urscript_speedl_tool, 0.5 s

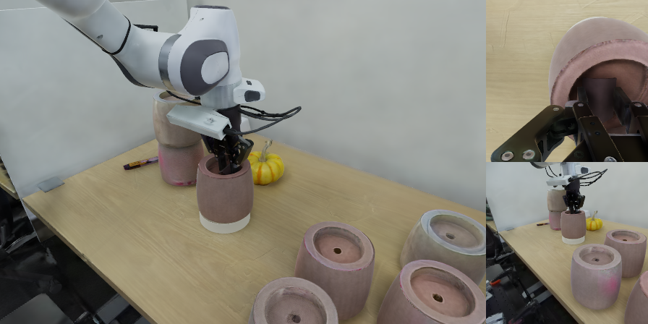R -34 400 624, 5 100 5, -80 1 60, 31. Camera 556, 0 52 85, 100 0 0

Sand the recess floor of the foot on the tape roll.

speedl(in_tool([0.000, 0.072, 0.002, 0.00, 0.00, 0.00]), a=5)
rq_move(255)
